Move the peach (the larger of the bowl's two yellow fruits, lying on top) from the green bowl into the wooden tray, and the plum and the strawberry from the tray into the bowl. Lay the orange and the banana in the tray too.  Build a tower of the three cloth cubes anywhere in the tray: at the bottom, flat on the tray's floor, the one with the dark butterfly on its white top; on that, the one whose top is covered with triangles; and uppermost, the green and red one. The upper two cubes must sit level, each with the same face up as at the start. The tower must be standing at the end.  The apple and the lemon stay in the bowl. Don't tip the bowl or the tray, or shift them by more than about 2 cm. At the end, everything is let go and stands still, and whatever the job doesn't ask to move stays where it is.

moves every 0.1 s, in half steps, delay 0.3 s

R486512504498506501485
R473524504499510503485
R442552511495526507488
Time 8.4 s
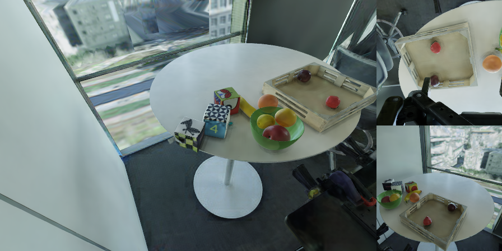C545 R605532345510594531403516483088e650476216

R413576518492542510500
R390602525486564515500
R375618531481580518500
R371622536478590522500
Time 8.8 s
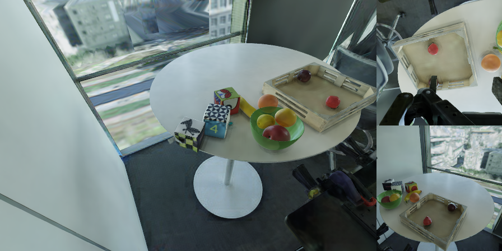C545 R599537345510595530401513493073e646473219

R367622538475596524500
R376632538473598525500
R383644534474598527500
R408648528475586524500
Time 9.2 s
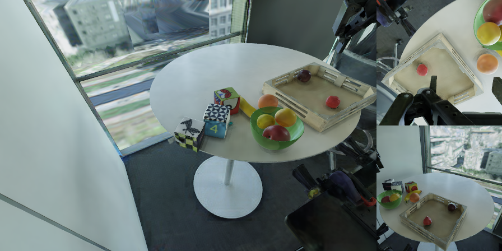C545 R583554348511598519406504533073e634462234

R428648519478574522500
R450620513482554517500
R464594510486538513500
R475554508493524508500
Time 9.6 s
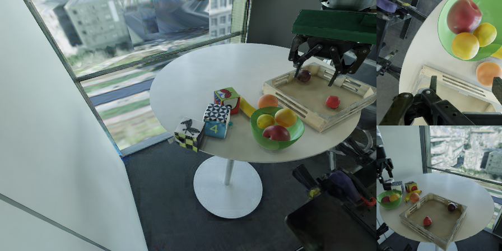C545 R570575351505600506429500570073e624453257

R482524508498514504500
R486506508501506502500
R491496508
R493496508
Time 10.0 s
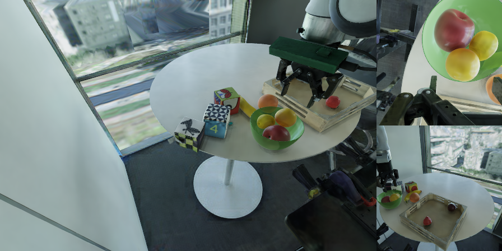C545 R567587351500600499441501580073e621452272

R495496507
R497498506
R500500504
hold
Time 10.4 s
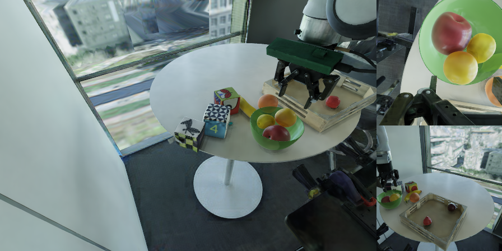C545 R566587352500600500441500581073e621452274

hold
hold
hold
hold
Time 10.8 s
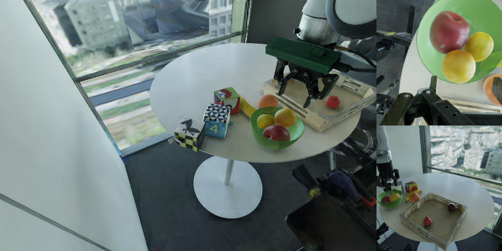C545 R566587352500600500442500581073e621452274

R495520503498508501500
R491538505498518501500
R491564505498518501500
R492584502498514501500
R495586499497508502500
R497582495495504503500
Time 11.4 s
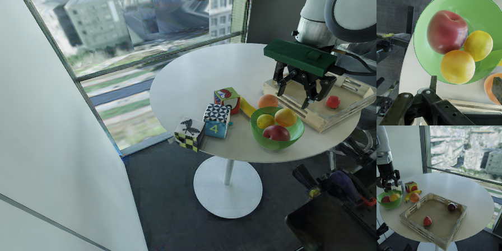C545 R566590353501600502446499584073e620452279

R499566491
R503552494
R506538494
R507530496
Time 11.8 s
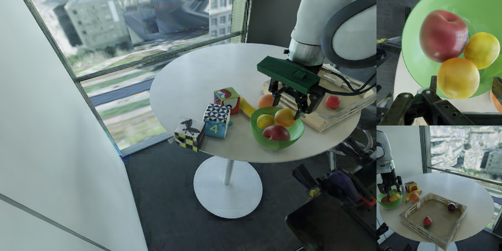C545 R565601353500600501449500586073e621454292

R507520496
R505512497
R505506497
R505502497
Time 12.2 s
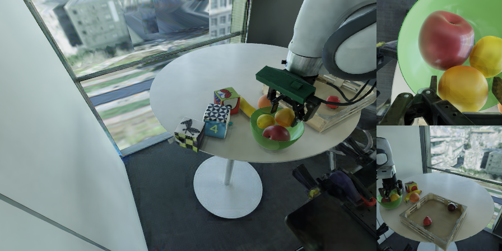C545 R565606353499600500449500586073e621456298

R505500497
R505500497
R505500497501500497460
R503500498502500499460
R503498498502500499460
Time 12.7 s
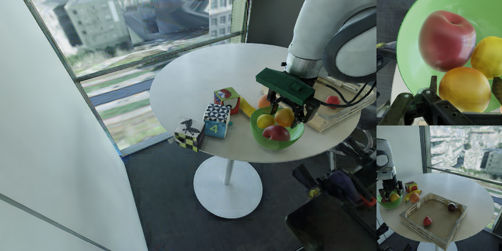C545 R565607353499600499449500586073e621456300

R503498498502500499460
R505500497502500499460
R505500497500500500460
R505500497500500500460
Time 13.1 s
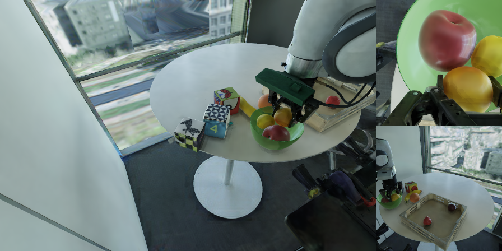C545 R565607353500600500449500586058e621456299

R505500497
R505500497
R503500498
R503500498
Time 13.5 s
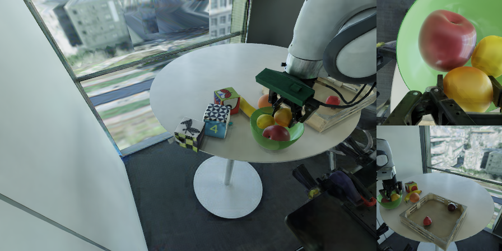C545 R565607353500600500449500586058e621456299

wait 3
R498480497
R494462494
R494424494
R498390497
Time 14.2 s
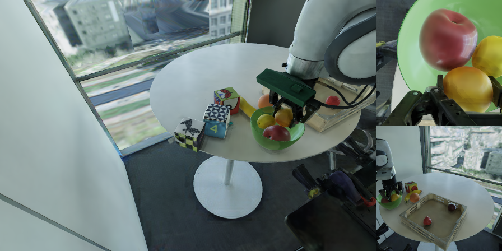C545 R565607352500600500450500587058e621456297

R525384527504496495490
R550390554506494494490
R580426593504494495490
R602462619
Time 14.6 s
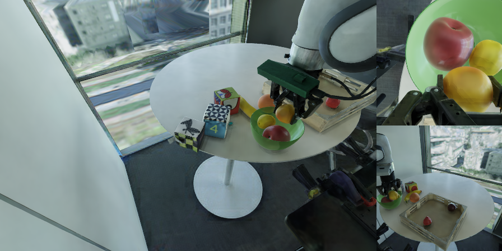C545 R565597351498600498451501587058e621453288

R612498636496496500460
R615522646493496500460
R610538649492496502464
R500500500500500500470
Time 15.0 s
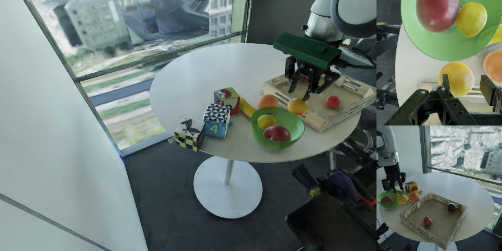C545 R580588365501600504451497587037e622452281

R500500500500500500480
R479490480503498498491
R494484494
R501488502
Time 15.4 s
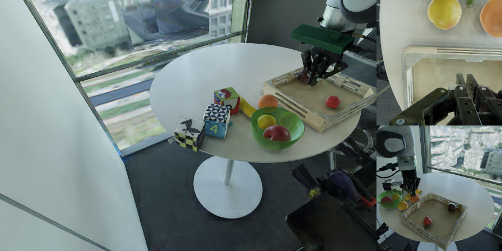C545 R591591375501600501452499588000e626453289

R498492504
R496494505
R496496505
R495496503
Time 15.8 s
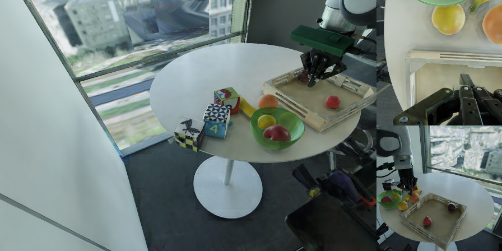C545 R591589374502600503451499587000e625452286

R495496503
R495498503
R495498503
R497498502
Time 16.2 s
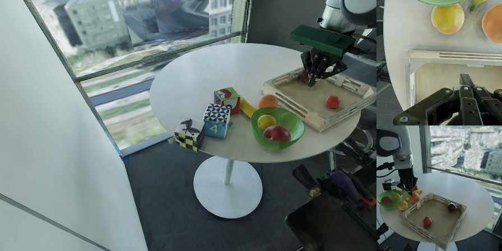C545 R591589375502600503452498588000e625452286

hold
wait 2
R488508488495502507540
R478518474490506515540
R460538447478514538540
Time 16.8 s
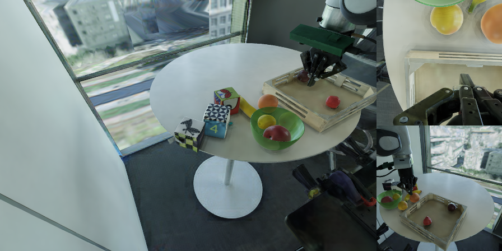C545 R590589375502600504452498588000e625452286

R450558427468518556540
R459568438471516554540
R472572456477510544540
R487556478486504524539
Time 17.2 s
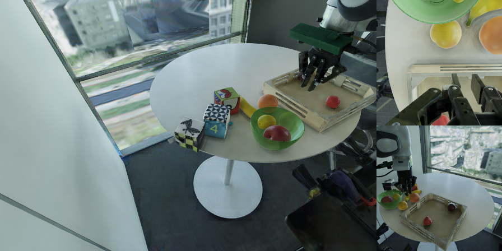C545 R584591369486599496460498592032e625453287

R492538491494500513529
R496522498497498506520
R497512502499496503510
R498508504
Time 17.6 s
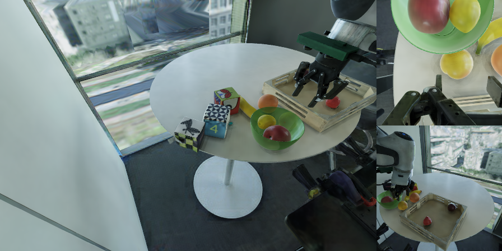C545 R581599363469594488466501594071e626453291

R498508504
R499508503
R499508503
R499506503
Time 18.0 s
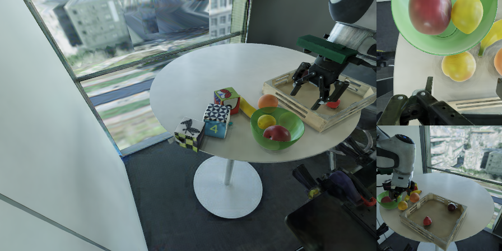C545 R581599363469594488465501594082e626454293

hold
hold
hold
hold
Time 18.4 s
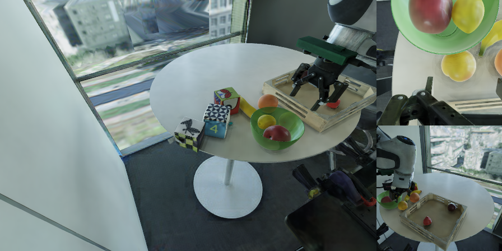C545 R581600363468594487464501593082e626454294

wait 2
R496518500
R488538500
R478568494
R471590489
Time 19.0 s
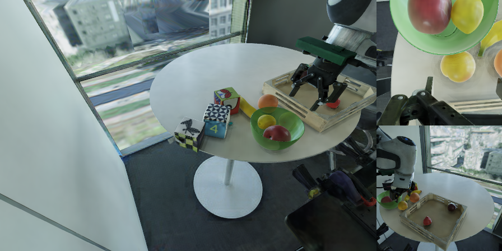C545 R580601364468594487464500593082e626455297

R470590488
R472580488
R477558493
R481540495
